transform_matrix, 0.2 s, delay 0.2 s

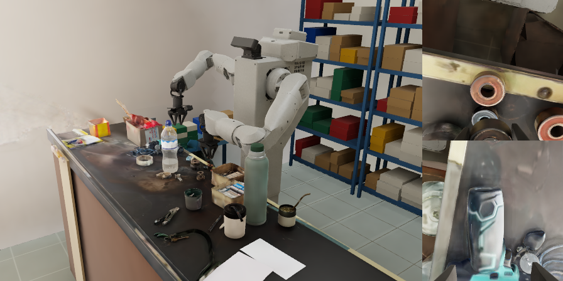R 324 -361 177, 13 20 -97, 96 21 17, 49. L 303 -70 68, -9 -2 -100, -20 98 0, 27. Camera 1366 1490 844, -53 -77 -34, -82 57 0
right matrix: -0.233 0.964 0.128 0.324 0.958 0.205 0.199 -0.361 0.166 0.169 -0.972 0.177; gripper: 0.049
left matrix: -0.976 -0.201 -0.087 0.303 -0.201 0.980 -0.015 -0.070 0.088 0.002 -0.996 0.068; gripper: 0.027

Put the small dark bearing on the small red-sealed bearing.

right gripper: 0.050
left matrix: -0.982 -0.169 -0.084 0.305 -0.168 0.986 -0.011 -0.075 0.084 0.003 -0.996 0.064; gripper: 0.000
